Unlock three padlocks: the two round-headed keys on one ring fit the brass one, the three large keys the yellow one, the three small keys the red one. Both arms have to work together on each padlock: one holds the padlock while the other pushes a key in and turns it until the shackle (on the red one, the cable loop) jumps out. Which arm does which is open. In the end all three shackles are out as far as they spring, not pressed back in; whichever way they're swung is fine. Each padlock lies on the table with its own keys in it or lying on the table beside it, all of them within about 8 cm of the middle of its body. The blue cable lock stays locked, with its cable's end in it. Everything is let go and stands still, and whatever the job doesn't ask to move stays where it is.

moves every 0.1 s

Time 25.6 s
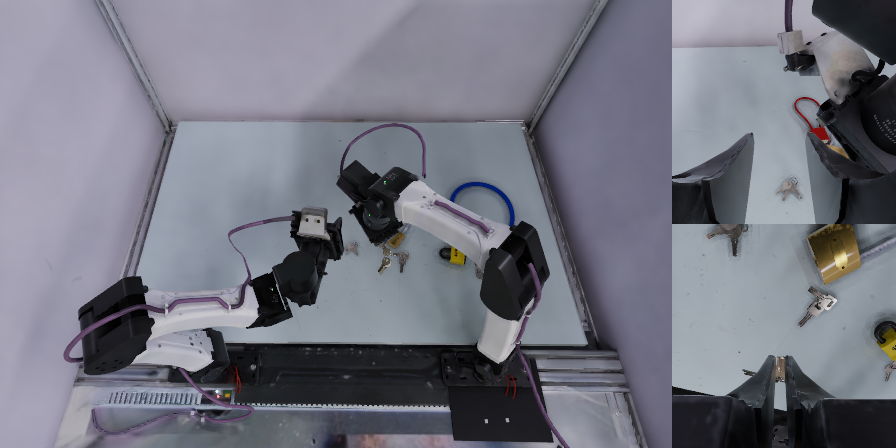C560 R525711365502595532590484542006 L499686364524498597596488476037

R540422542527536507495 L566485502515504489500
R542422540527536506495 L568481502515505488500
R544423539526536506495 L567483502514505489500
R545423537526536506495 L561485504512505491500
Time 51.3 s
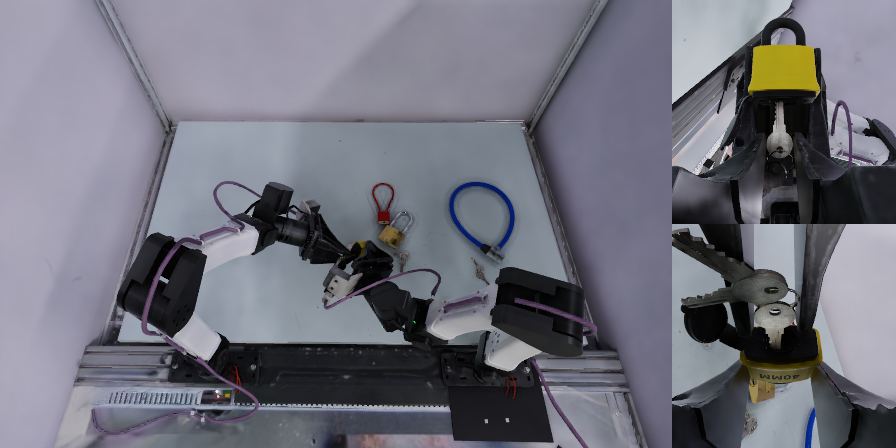C560 R512713357456516588539415535043 L506707350592539493538416538019

hold
R498500499
R498500499
R498500499
R498499499 L497498499
R498499499 L495496497
R498500499 L492494496
L490493494
L490493494
L491494494
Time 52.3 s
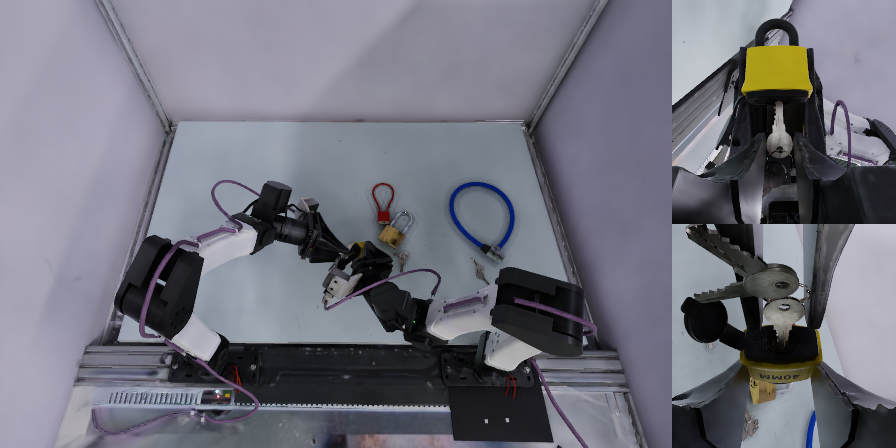C560 R512713357454516588539415536043 L505705350592539495538415536019

L492496494
R502500501 L493498493
R503500501 L494497492498502499490
R503501501 L494497492498502499490
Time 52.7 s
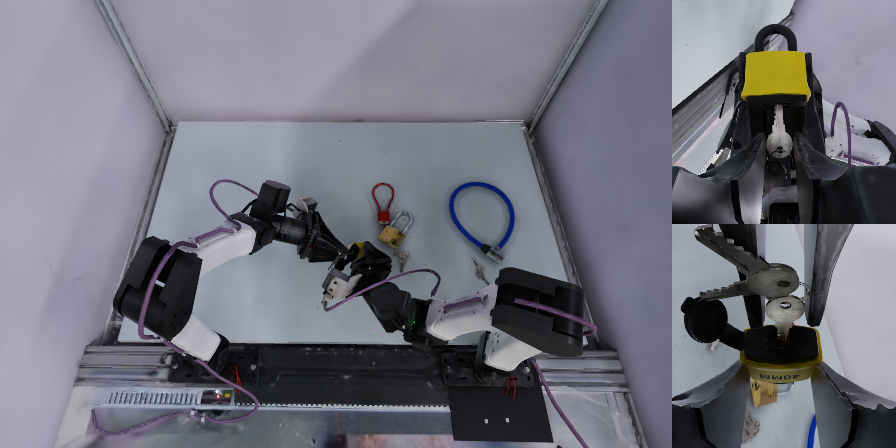C560 R511712357453515587539415536043 L504706350592540496539415536019

R503501501 L495497492498502499490
R503500501 L496497493498502499490
R503501501 L498498493497502499490
R503501501 L499500493497503499490
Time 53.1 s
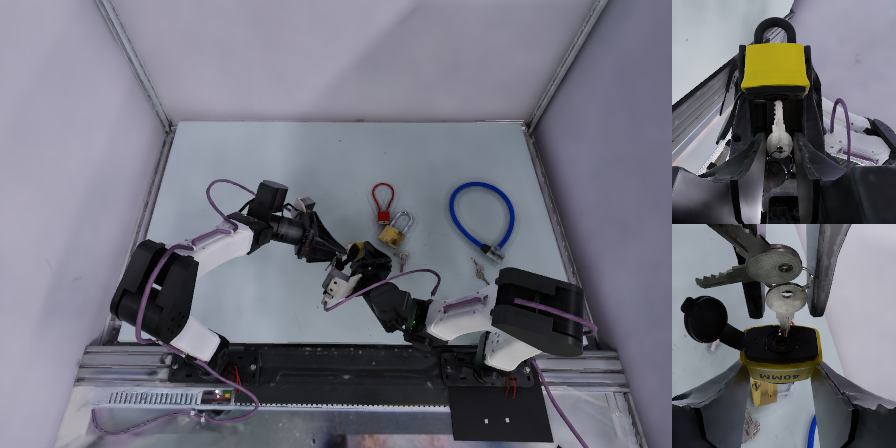C560 R511712357453515587539415536043 L503705350592540496539415536019

R503501501 L500500495498502499490
R503501501 L500500496
R502500501 L500501498
R502501501
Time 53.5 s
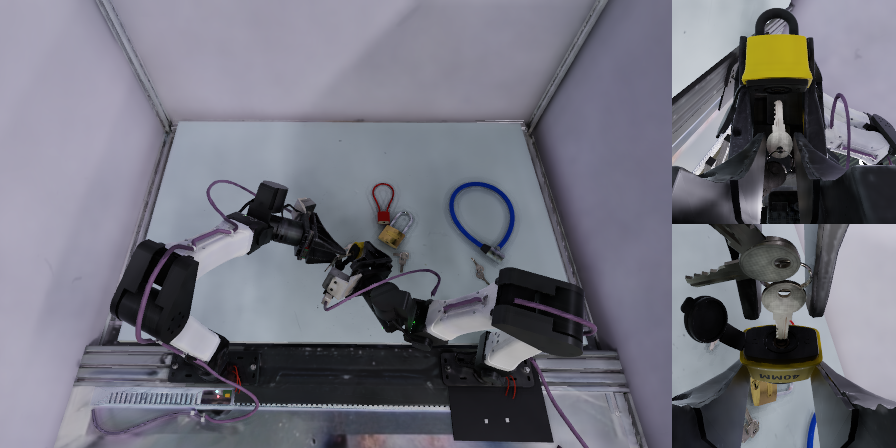C560 R511712357454515587539415536043 L503704349592539494539415537019

hold
hold
hold
hold
hold
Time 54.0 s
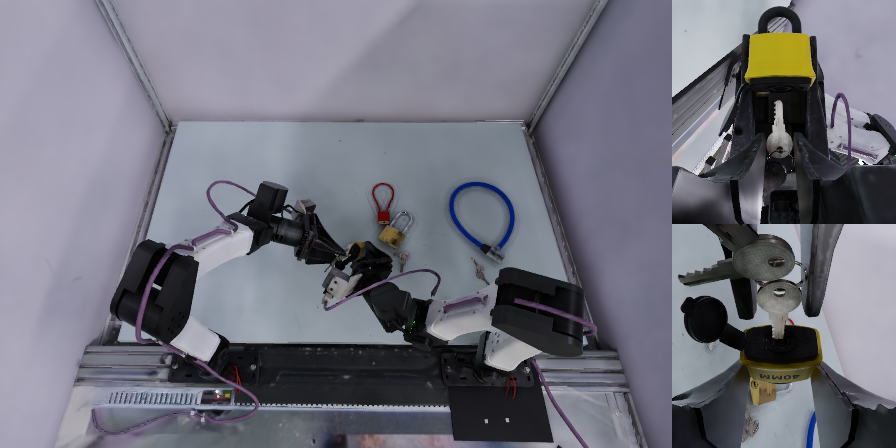C560 R512712357454515588540415535043 L503705348592539494539415537019

hold
hold
hold
hold
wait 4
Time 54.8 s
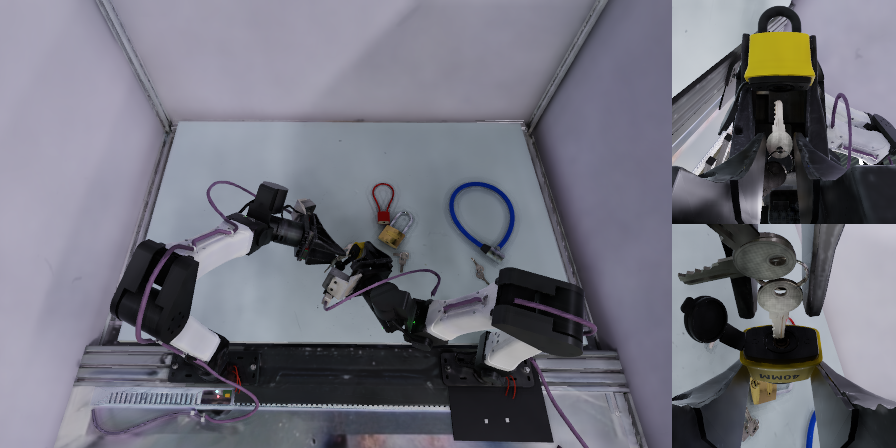C560 R512713357454516588539415536043 L503705348592539494539415537019

L502501501502501500490
L503502502503502501490
L504502503505502501490
L504503504506503501490
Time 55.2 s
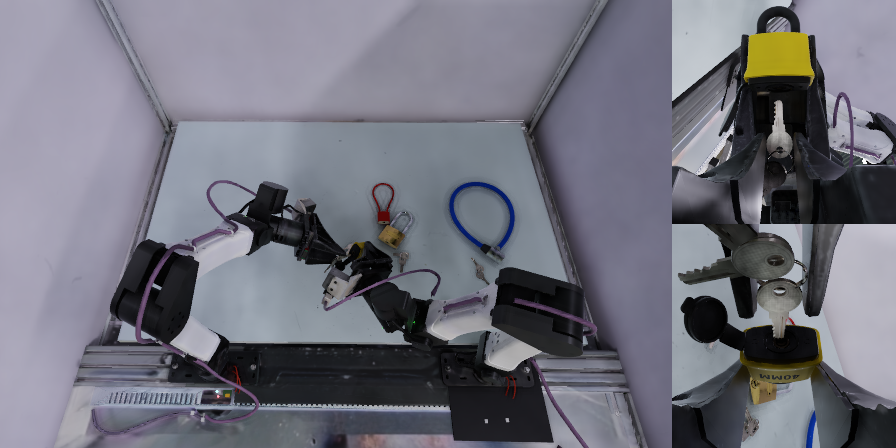C560 R512713357454516588539415536043 L503705348592539494539414534019

L504503505505502501490
L503502506504501501490
L504502506503500501490
L504502506
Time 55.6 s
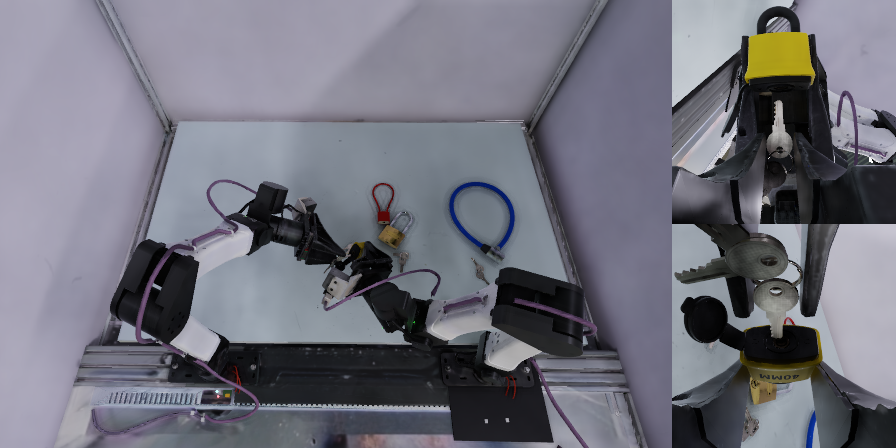C560 R512713357454516588539415536043 L503705348592539494539413532019

L504502506
L503502505
L503502505
L503500505
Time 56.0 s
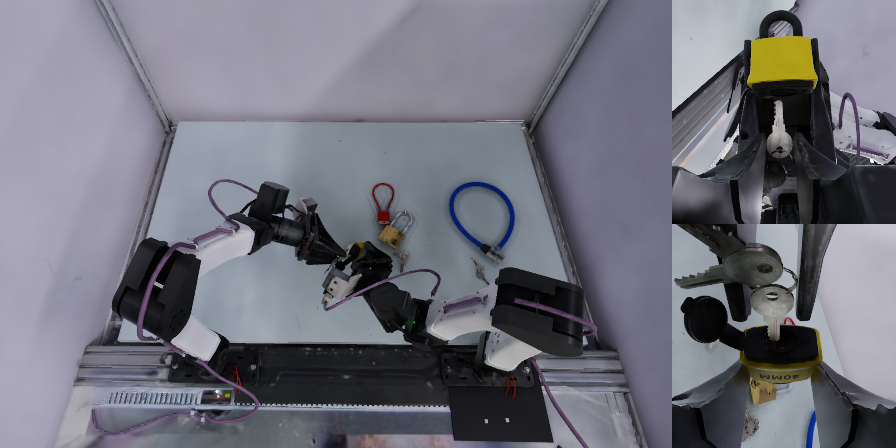C560 R512713357454516588539415536043 L503706349592540494539414531019

L502499505
L501498503
hold
hold
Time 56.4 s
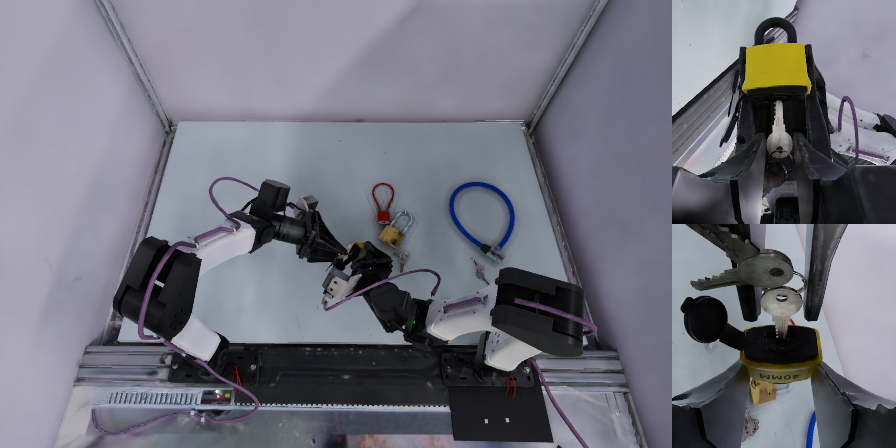C560 R512713357454516588539415536043 L504706350592540495540413530019

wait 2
L501501501
L502502502
L503502502
L504502501
L504500499
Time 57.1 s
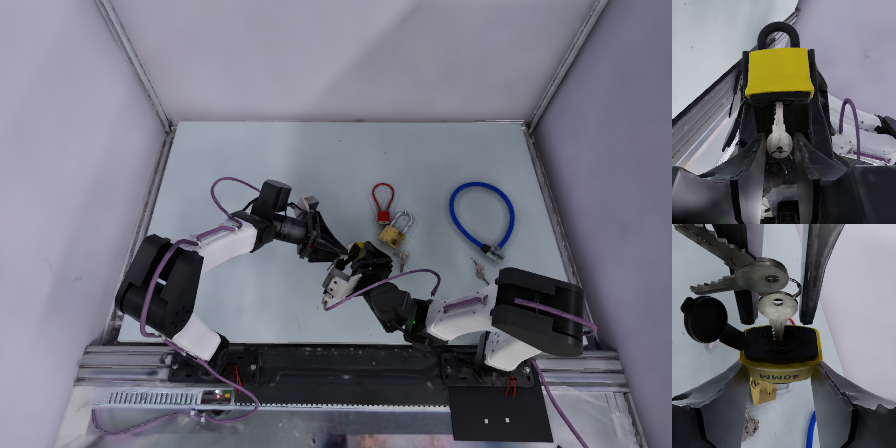C560 R512713357454516588539415536043 L504706350591540494540413530019

L504500499
L503500501
L502501502
L502501501
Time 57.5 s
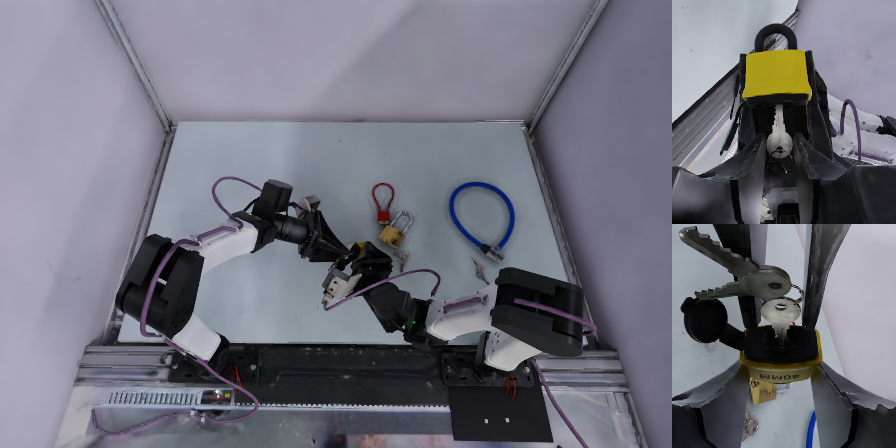C560 R512713357455516588539415536043 L505706350591540495540413529019

hold
hold
hold
hold
L503501502
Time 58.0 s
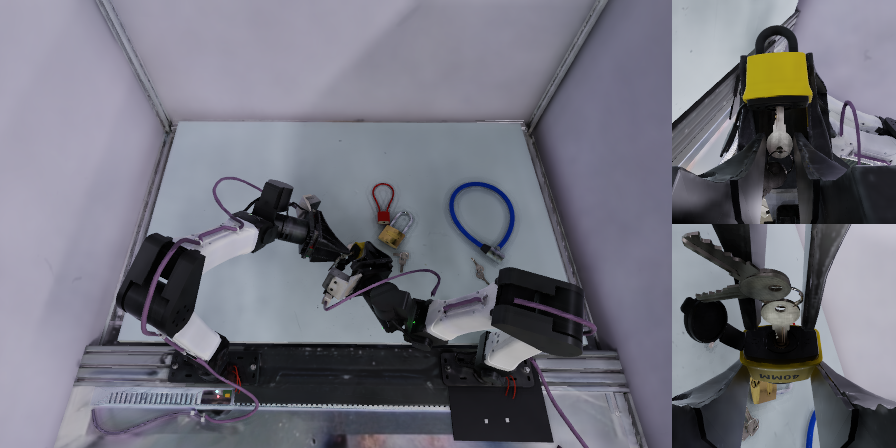C560 R512713357455516588539415536043 L505707351591540495540413530019

L505503503
L504503503
L505503503
L505502503
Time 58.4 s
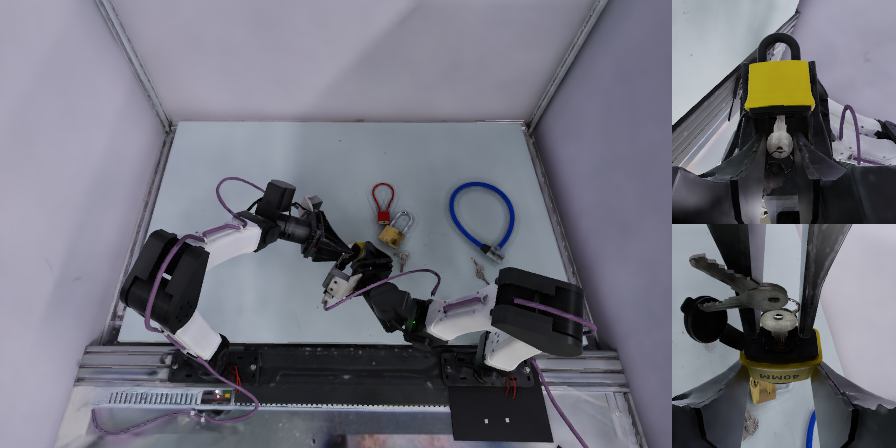C560 R512713357455516588539415536043 L507708351591540495540414531019

L505501503
L505502504
L506503504
L505502503
